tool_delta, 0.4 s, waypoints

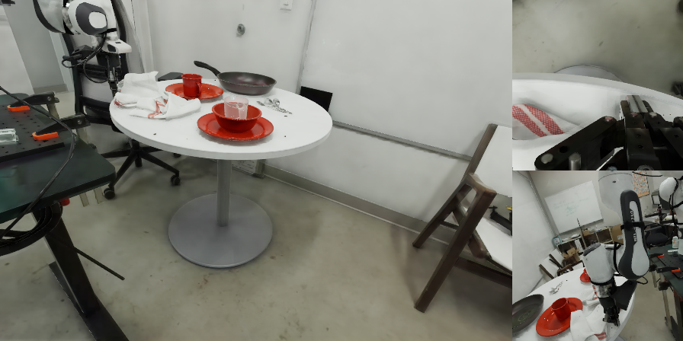R -526 328 1004, 0 100 1, -42 -1 91, 0. Camera 341, 6 52 85, 99 -11 0

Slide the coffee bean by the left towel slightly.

R493498501501501499501
